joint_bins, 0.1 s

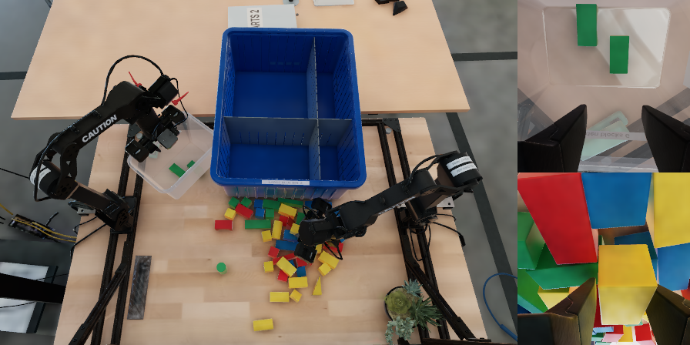R joints 16 96 48 -17 19 -145, -40 -101 46, 20 46 -87, -92 40 0, 30. L joints 54 83 72 -77 0 93, 202 313 175, 4 -3 -100, -77 63 -5, 39. Camera -304 22 1037, 42 0 -91, -2 -100 -1

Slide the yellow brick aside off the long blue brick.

128 128 128 128 128 128 0 128 128 128 128 128 128 123
